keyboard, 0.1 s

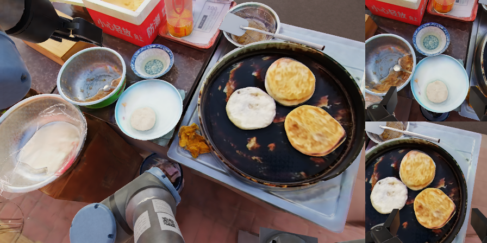R 353 336 245, 8 87 48, 99 0 -17, 87. L -247 333 345, 8 88 47, 98 2 -20, 87. Camera 756, -9 91 40, 100 9 0

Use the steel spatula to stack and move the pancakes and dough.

R> a2 f8 w12 q2 x40
